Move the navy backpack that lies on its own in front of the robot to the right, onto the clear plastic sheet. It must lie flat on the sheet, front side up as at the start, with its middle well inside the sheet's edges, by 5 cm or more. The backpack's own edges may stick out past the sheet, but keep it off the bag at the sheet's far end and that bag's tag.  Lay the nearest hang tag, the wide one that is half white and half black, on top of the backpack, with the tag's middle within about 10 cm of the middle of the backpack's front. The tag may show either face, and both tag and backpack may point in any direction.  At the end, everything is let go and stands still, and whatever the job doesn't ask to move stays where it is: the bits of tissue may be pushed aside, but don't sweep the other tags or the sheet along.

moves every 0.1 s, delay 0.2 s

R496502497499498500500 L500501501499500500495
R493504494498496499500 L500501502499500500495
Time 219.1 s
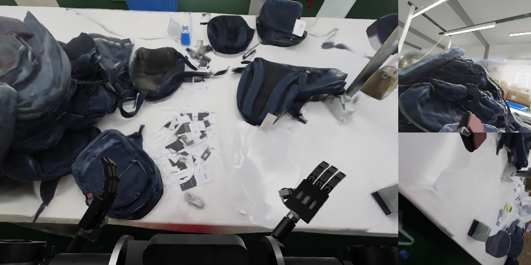C561 R614772329499536593600499502117e619765221 L377772331499562578500578438122e318737223

R485508488495493498500 L500502505497501499500
R478511484493489498500 L501504507496502498500e505500488
R472514478491485497500 L501504509495502498500e506501487
R467516474488482496500 L500507509493501498500
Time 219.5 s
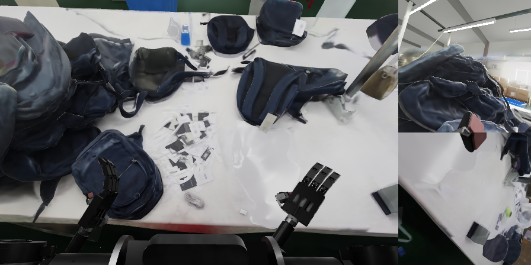C561 R607775325489543590599498513117e622763216 L378773334502565576500576435118e317736223

R466516474487480496500 L501506514491502497500
R467515475488480496500e518485473 L502507517490504497500
R468514477488480496500e516486476 L505507519489505496500
R469513478487480496500 L509508520487506496500e497498507
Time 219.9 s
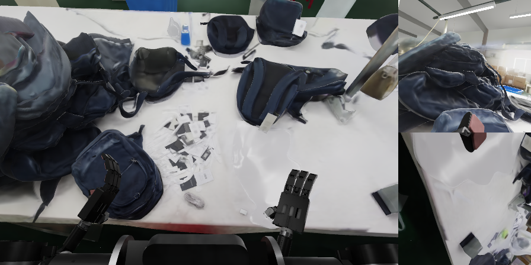C561 R590782313465562570588497547117e631758206 L379777340509577563499563423118e317735223

R471511482488480496500 L512509519486508496500e498499509
R472510485488480497500 L513509519486508496500
R472508489488480497500e489484467 L513508520487508497500
R472507491488480497500 L513509520486508497500
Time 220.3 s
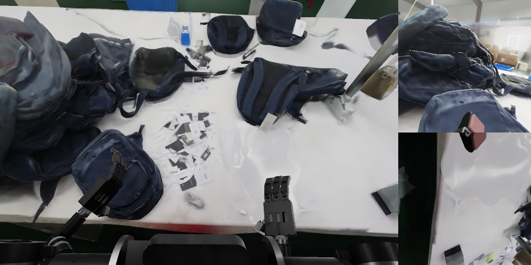C561 R576787306451576543568503573117e634753199 L385782348521588542492544411118e316735229

R474510492486482497500 L511511522486508497500
R472508497487482498500 L509512523486508497500e494499539
R469506501488481498500 L505512525487506499500
R469505504488480496500 L504513525487505499500
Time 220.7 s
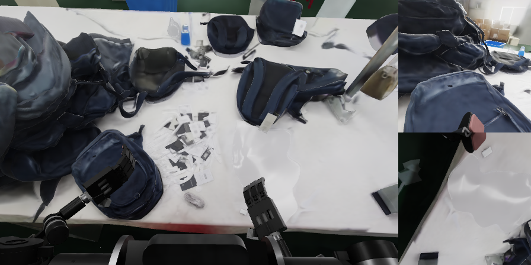C561 R563791303448585510544517588117e633755205 L390789357528594517482523404118e316736241

R468505508489479496500 L503515524487504499500e503501540
R467504511489479497500e488518570 L502516524488503499500e505501540
R466505513488480497500e477513567 L502517523488503500500
R463505515488481497500 L504518521487502499500
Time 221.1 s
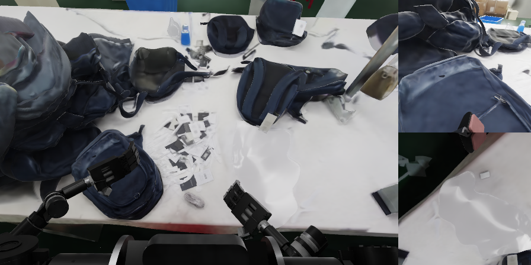C561 R551794305454587481519530593117e633762231 L391796365529596498477505403118e318738255

R461506518489480496500 L506519518488501500500
R460507519488480496500 L508519515488501500500
R458507520488480497500 L508517512489502500496
R455508522488480497500 L509515509490502500500
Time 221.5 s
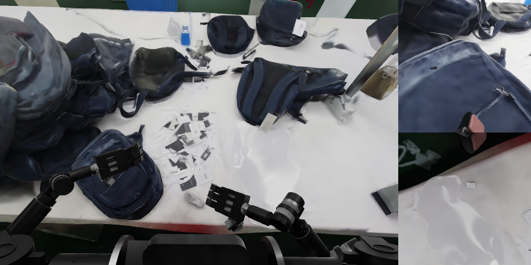C561 R535798311470582452493548587117e620763261 L393805373529593478475485404118e324740270

R454509522488481496495 L509513507492501500500
R454510522488481496495 L508511505493501500500
R460508519491484497500 L506509503494501500500
R466507514492488497500 L505506503495501500500
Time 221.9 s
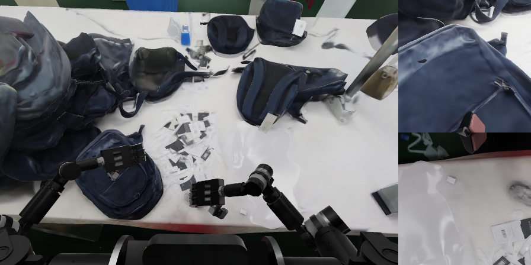C561 R516803321493572431470564571113e602755285 L396812375528589465473472408113e330740280

R477505509494492498500 L504504502497501500500
R486502505497495499500 L502502502
R493501502
R498499500 Le504503500
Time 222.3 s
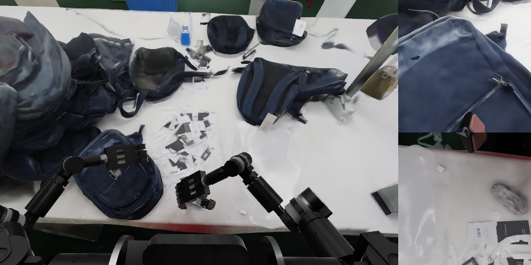C561 R505805326505566425463571560112e587747295 L397814376528587460472468410113e333740285

Le504503500
hold
hold
hold
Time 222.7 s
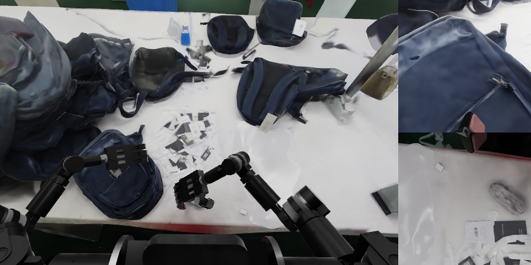C561 R505805326505566425463571560112e585745296 L397814376528587460472468410113e333741284

hold
hold
hold
R499501504500498501500 L503506498
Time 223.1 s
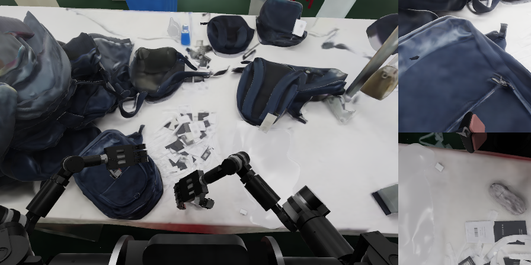C561 R505805326505566425463571560112e585745296 L397814376528587460472468410113e334741284

R497501507499495501500 L505511496
R498500504499497500500 L506517495499500500500
L507521495
L504517497
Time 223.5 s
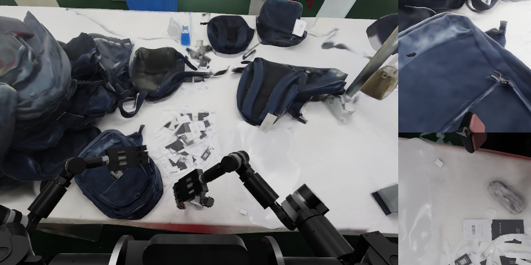C561 R504805328508566425460571558113e583744297 L399819375528587460472468410113e335743284

L501513498
L501508496
L502503495
L505502488
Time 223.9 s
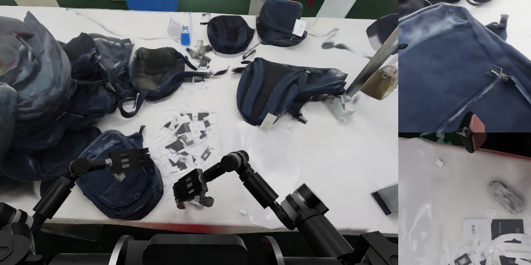C561 R504805328508566425460571558113e583744298 L400824374528587460472468410113e337745283

L508501481e499507485
L509501479e499507484
L510502479
L510502480
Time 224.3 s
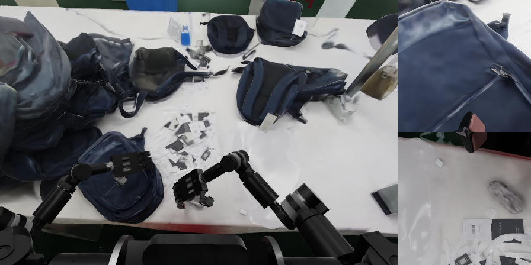C561 R504805328508566425460571558113e583744298 L404824367528587460472468410113e336746278

L509501480
L509501479
L510501479
L510501480
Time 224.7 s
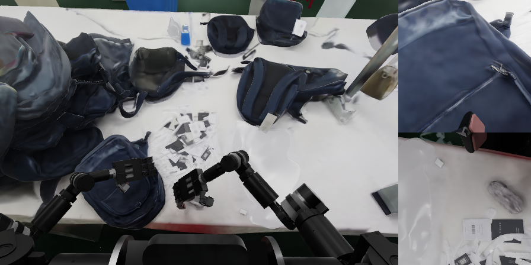C561 R504805328508566425460571558113e583744298 L408824360528587460472468410113e335748273

L509501480
L509501479
L510501479
L510502480
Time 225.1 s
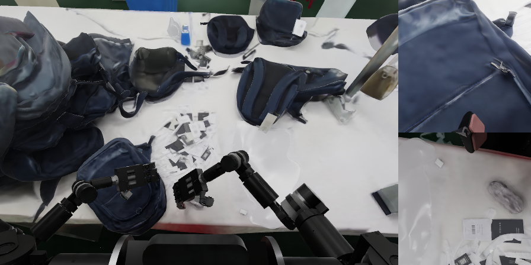C561 R504805328508566425460571558113e583744298 L412824350528587460472468410113e334750266

L510501480
L510501479
L509501479
L509501480
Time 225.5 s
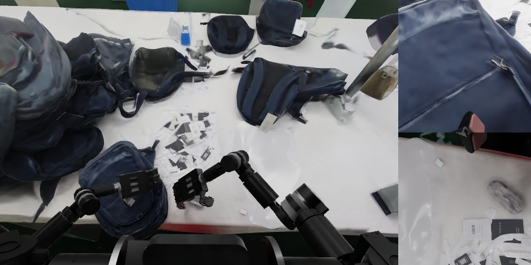C561 R504805328508566425460571558113e583744298 L416824343528587460472468410113e335751261

L510501480
L510501479
L510501479
L510501479
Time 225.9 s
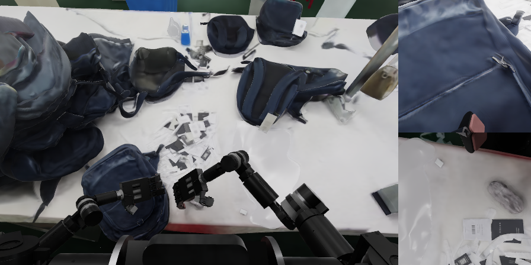C561 R504805328508566425460571558113e583744298 L420824334528587460472468410113e336753254

L510501480
L510501480
L510501479
L510501479
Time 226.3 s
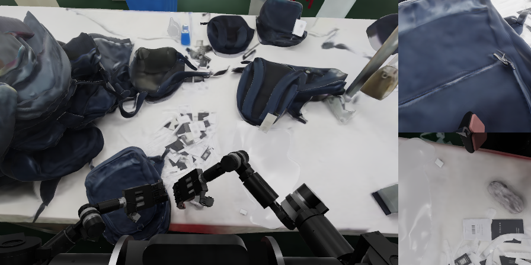C561 R504805328508566425460571558113e583744298 L425824325528587460472468410113e338755246

L510501479
L510501479
L510501480
L510501480
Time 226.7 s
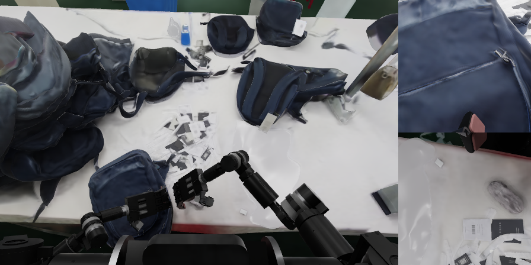C561 R504805328508566425460571558113e583744298 L429824316528587460472468410113e341757239

L510501479
L510501479
L510501480
L510500480
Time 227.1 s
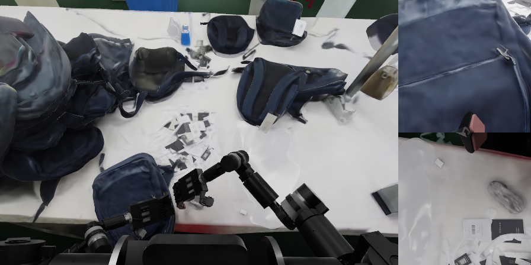C561 R504805328508566425460571558113e583744298 L433824309528587460472468410113e344757232

L510500479
L507501484
L505500490
L502500495
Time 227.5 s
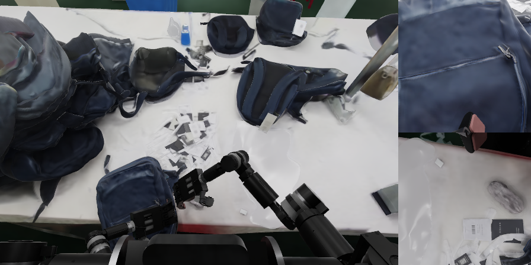C561 R504805328508566425460571558113e583744298 L437824301528587460472468410113e347758226

L500501498
hold
hold
L500492499
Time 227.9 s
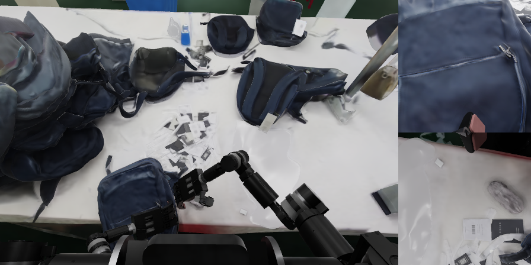C561 R504805328508566425460571558113e583744298 L437823300528587460472467410113e348758224

L500484499
L496475501499500500500
L491468501
L475476504498499500500
L461486506496499500500
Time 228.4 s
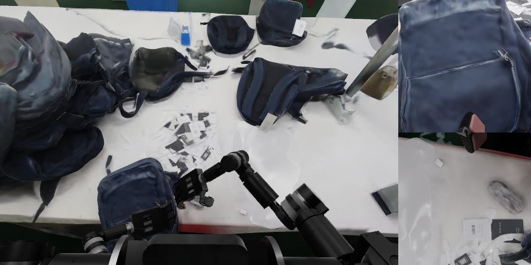C561 R504805328508566425460571558113e583744298 L435813299528586458472466410113e344756225

L448489508495499501500
L439490508493499500500
L436490509493498500500
L435490509494498501500e457458506
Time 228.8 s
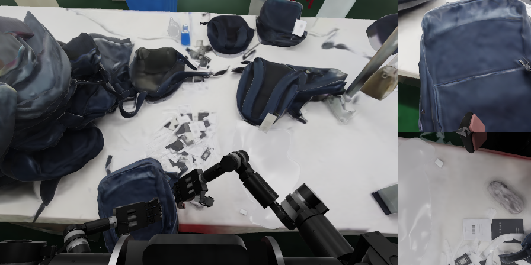C561 R504805328508566425460571558113e583744298 L415808302529582451472458414113e328745230

L436490509493499501500e464459504
L436490508492498500500
L436490509493498500500
L435490509493498500500
